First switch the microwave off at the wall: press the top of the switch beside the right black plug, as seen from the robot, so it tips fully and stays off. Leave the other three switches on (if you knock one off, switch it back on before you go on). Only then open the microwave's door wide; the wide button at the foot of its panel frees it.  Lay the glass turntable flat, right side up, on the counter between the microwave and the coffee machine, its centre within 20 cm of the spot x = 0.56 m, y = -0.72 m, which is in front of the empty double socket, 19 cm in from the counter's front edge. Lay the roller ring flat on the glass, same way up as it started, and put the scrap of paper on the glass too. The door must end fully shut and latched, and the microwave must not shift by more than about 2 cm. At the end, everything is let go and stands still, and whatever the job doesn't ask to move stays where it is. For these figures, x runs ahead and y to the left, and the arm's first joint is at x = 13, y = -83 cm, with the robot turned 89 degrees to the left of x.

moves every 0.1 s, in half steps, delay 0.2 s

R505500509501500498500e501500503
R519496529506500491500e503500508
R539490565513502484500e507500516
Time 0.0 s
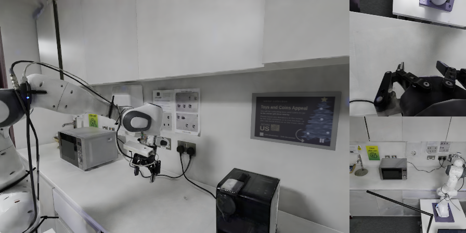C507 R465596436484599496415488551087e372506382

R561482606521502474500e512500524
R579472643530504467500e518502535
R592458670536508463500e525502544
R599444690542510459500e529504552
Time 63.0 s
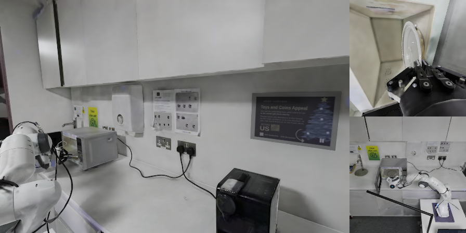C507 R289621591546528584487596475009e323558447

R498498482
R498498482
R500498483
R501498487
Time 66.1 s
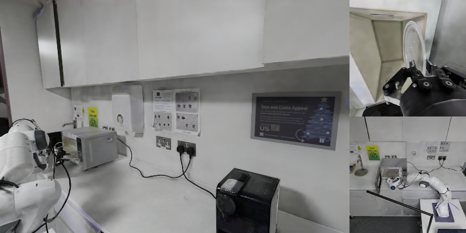C507 R287621586546527585487596476033e322554444

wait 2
R499504504
R495508507
R493512508
R493514512
R497510514
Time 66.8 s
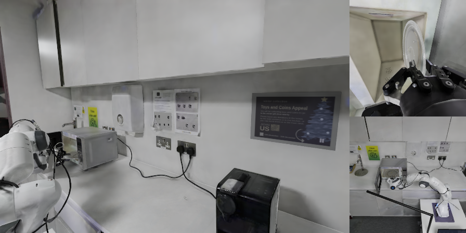C507 R287621587546527585487596476033e322555444

R500506515
R501502513
R501500509
R499500504
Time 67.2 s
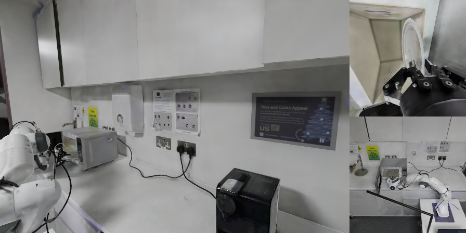C507 R287623588546527585486596476033e321557445

hold
R498502499498500499467
R498502499498500499467
R498502499498500499470
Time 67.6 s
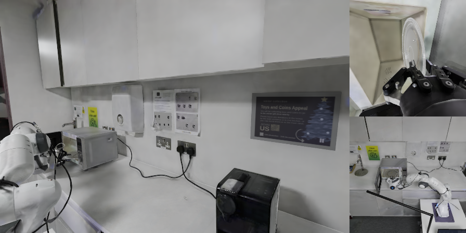C507 R287623589546527585486596476032e321558446

R498500499498500499480
R499490502501500498490
R500490500501500498490
R502492501500500500490
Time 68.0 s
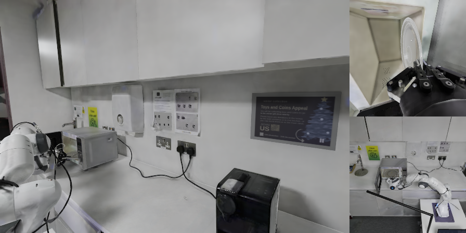C507 R287624589546528584486596475010e321558446

R502494501
R503496499
R503496499
R501496498
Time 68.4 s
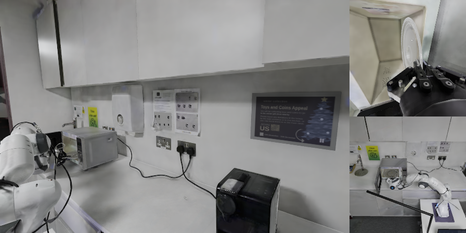C507 R287623589546528584487596475010e321558446

R501486496503500497490
R501476496506500496490
R501464496509500493490
R500456496512500492490
R500446494514500491490
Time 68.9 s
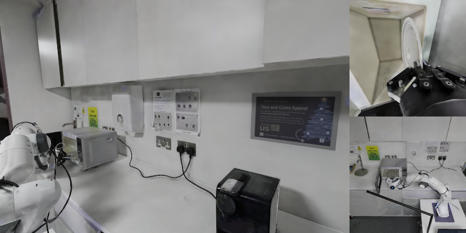C507 R287623589545528584486596475009e322558446

R500436494519500490490
R501426492521500489490
R501420492522502487490
R502428490521502491490
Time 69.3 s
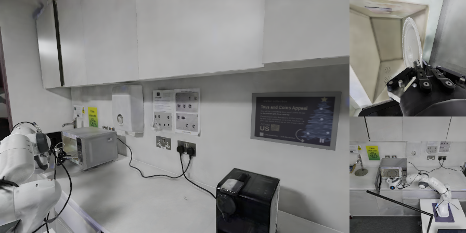C507 R287622589545526585488596476010e321558446

R504438491518502492490
R505448493517500494490
R509452495516500493490
R509452495516500493490
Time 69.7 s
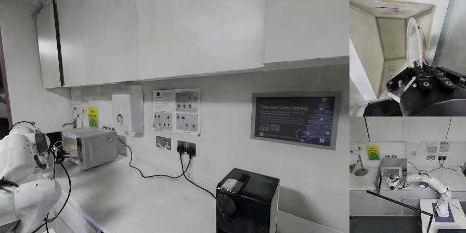C507 R286618589546523586490597479011e321557445

R509454493515502495490
R506458491514502497490
R504470491509502499490
R500486494
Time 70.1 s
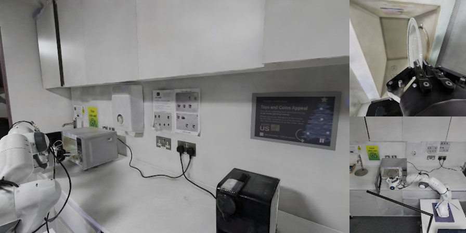C507 R287615589547519586492598483011e320556444

hold
R502506501
R501508503
R501506503
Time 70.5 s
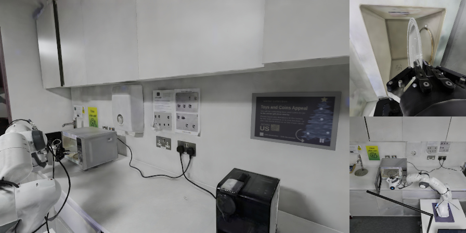C507 R287611588547516587493599486011e320554443

R499502504
R499502504
R498500506
R498500506
R498500506
R498500506
R481500482
R464500460503498499490
R449500439
R439500420
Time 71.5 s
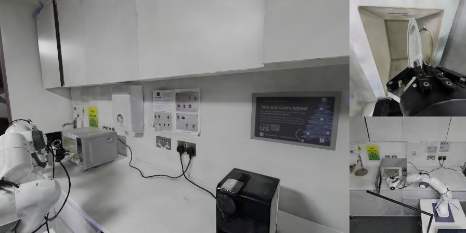C507 R286612588547516587493599486011e319554442

R440500407
R444498403
R455498407
R462498405
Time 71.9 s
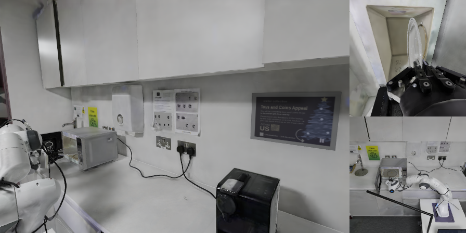C507 R277612579546514588494599488011e316553438

R465500402
R469502400
R478502392497504501490
R489502386496506500490
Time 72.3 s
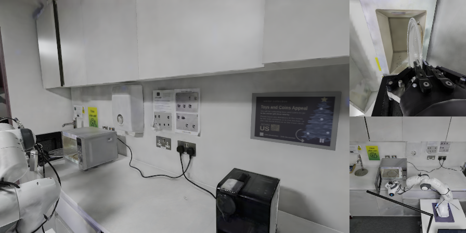C507 R268612568545513588494599489011e313549433

R498502381496506500490
R507502406495506502490
R518500404495504502490
R528500401493504502490
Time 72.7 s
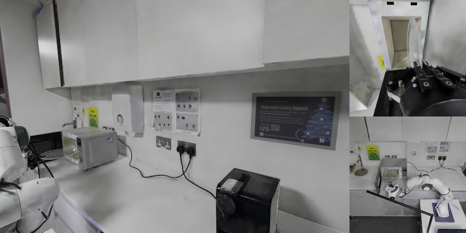C507 R263611555545512588494599490011e312545427

R535500389494504500490
R534500402494506500490
R538500397494506500490
R544498393496506500490
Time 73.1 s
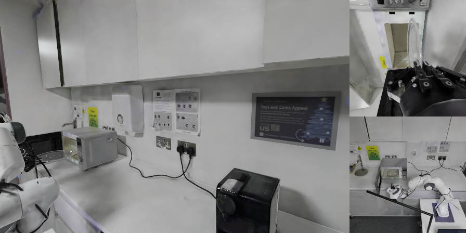C507 R263611544545512588494599490011e313539422

R549498386496506500490
R545498402496506500490
R553498403494508500490
R564498403494508500490
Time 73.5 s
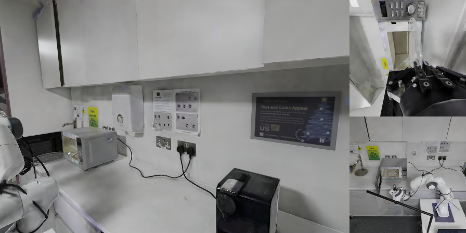C507 R266611532546512588493599490011e315533417

R573498398494510500490
R565496412496508500490
R571496412496510500490
R578494412496512500490
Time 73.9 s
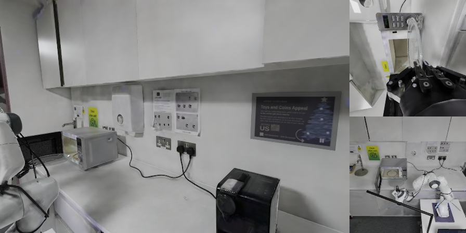C507 R271611522548513587493599489011e319528413

R588494408496514500490
R576494421496512499490
R581494420496510499490
R585494420496512499490
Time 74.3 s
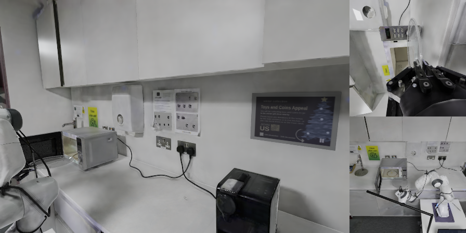C507 R280611513551514585492599489011e323523409

R594494414496514500490
R581494426496512500490
R584492430496512499490
R591492433496512499490
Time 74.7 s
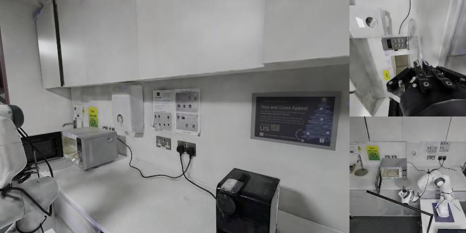C507 R289612506554514583491599489011e328519406

R601494428496514499490
R587494438496512499490
R593494444496512500490
R600492453496514500490
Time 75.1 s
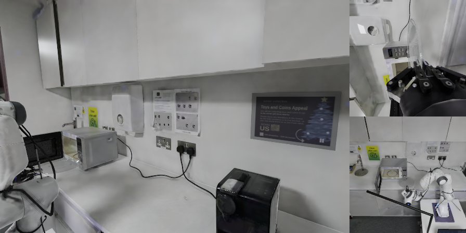C507 R299612499558515580490599489011e333516403

R614494457496516500490
R600494464496514500490
R603496472494514500490
R605498479493514502490
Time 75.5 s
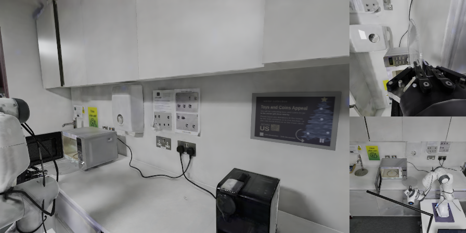C507 R310612495561515578489599489011e339513401

R611502486493514502490
R591502487494512504490
R592506495494510504490
R591504504494508504490
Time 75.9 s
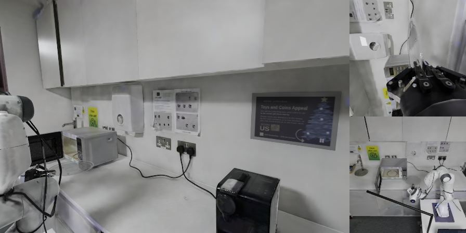C507 R324612495566516574489599489011e344511400

R598506513494508504490
R582504509494506504490
R584504510494506504490
R586504510494506504490
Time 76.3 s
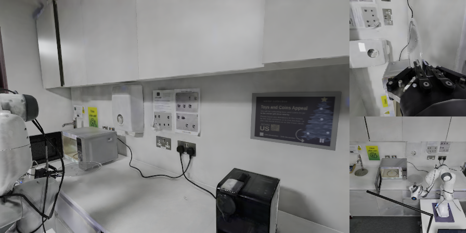C507 R336613497569518570487598488011e349509400

R594506513494508504490
R579504507495508502490
R582506509494508504490
R582510509494506504490
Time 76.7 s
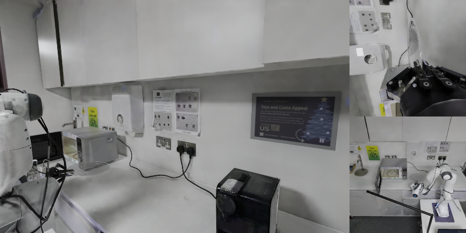C507 R348614500571519568486598487011e353509400

R591512514493506506490
R576510509494506504490
R567516505493506508490
R558522501492504510490
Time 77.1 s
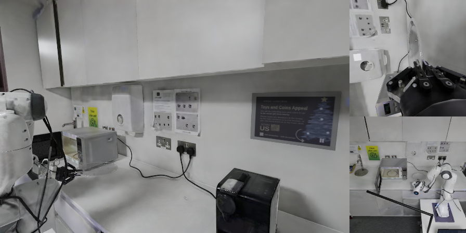C507 R359616504573521565484598486011e356508401

R551532501489502513490
R551536501488500515490
R539528498489500513490
R528524494488500515490
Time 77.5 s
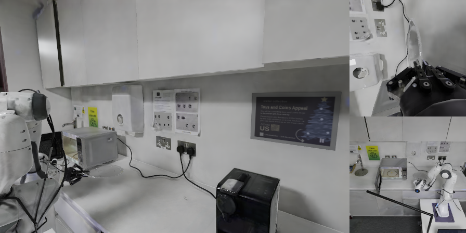C507 R367620506573527562480596483011e359508401

R516522491484502518490
R508522490484500519490
R506520491479500520490
R502526490477500521490
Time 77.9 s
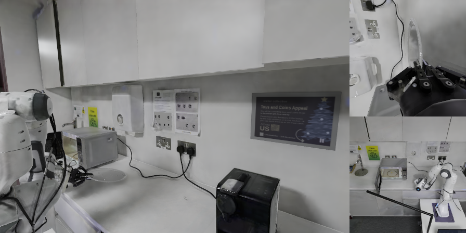C507 R371624507572534561473594479011e361508402

R503530488477500521490
R501528486477500519490
R501530486477502519490
R500530485477502519490
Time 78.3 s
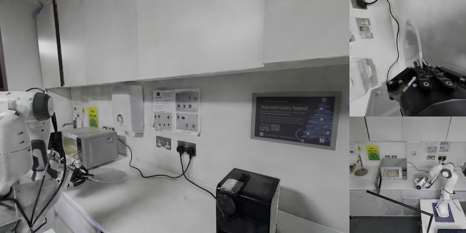C507 R372626507568543560467590473010e363508400

R496536483477502521490
R495540481477502519490
R494542478480502518490
R492542477481502516490
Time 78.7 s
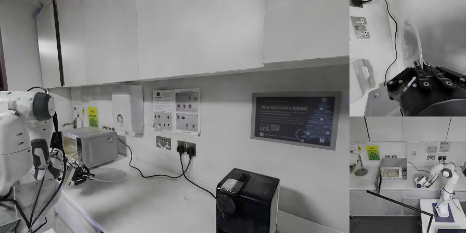C507 R373626508566547559464588470010e365507399

R492542476481504514490
R492540476481504514490
R492540476483504515490
R492538477486502514490
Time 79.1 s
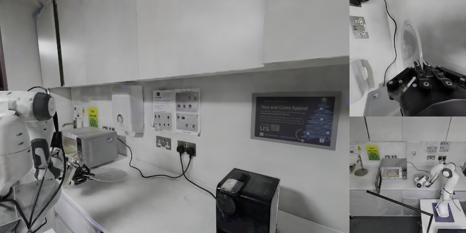C507 R373626508566548558463588469010e366507399

R493530480489502511490
R493522484493502506488
R496516488495500502487
R495512490497500501486
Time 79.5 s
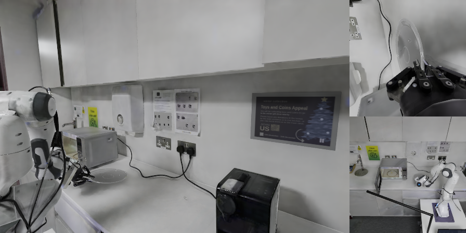C507 R372629507564555554458584465013e366507399

R497510492
R498508495
R497506497
hold
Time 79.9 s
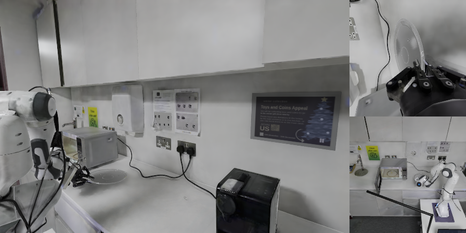C507 R372630506563556553457583464014e366507399

hold
hold
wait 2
R496498499499500502514
R493496495499500504508
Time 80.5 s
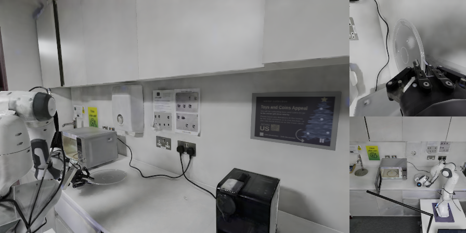C507 R372631505563556553457583463014e366507399

R487496490499500504508
R485484494
R482480491
R475480486501498496500
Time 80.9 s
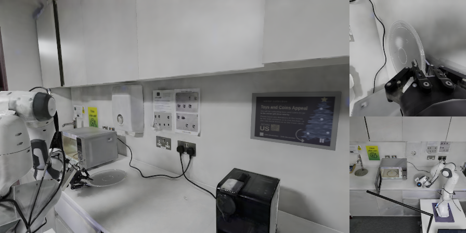C507 R371633503562559551454580462022e366507399

R472480483
R471480480501496496500
R467476474501496498500
R466472467
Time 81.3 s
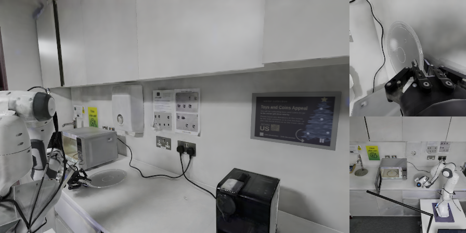C507 R367633502561561551453580462022e366507398

R468432468504502506500
R472392472508504512500
R463356496518508520500
R454334518526508527500
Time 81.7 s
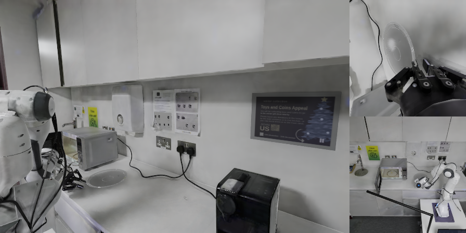C507 R361632497559564550448577462022e368507394

R446354534526508525500
R441378546525506523500
R440404554523506518500
R456432547517506511500
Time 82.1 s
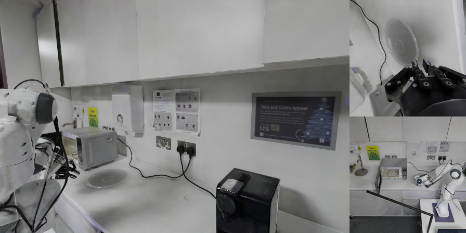C507 R352617498549569553434569471022e378507383

R450444556519508512500
R443450562520508514500
R431448572521508517500
R445456562517508511500
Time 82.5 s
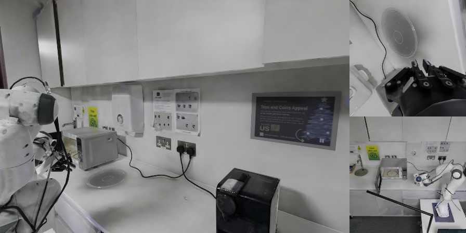C507 R344609503543570557426564477022e379507382

R443458568518510509500
R439462573519510512500
R428460579522512515500
R445464569518510509500
